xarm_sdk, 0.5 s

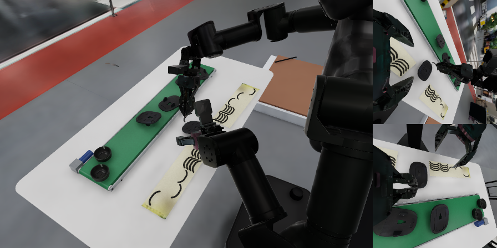R 482 -42 60, -15 48 -87, 98 -5 -20, 4. L 392 69 84, 55 -51 -66, -69 -73 -1, 96. Camera 113 645 799, 33 -62 -72, -88 -47 0
right.set_servo_cartesian([482.4, -42.3, 60.0, -167.2, -27.5, 81.1])
right.set_gripper_position(34)
left.set_servo_cartesian([392.3, 69.2, 83.8, -178.9, -48.6, -44.2])
left.set_gripper_position(850)

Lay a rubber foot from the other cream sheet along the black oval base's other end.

right.set_servo_cartesian([488.5, -28.7, 44.8, -162.7, -26.8, 80.0])
right.set_gripper_position(0)
left.set_servo_cartesian([397.3, 90.3, 84.1, -179.9, -49.7, -33.1])
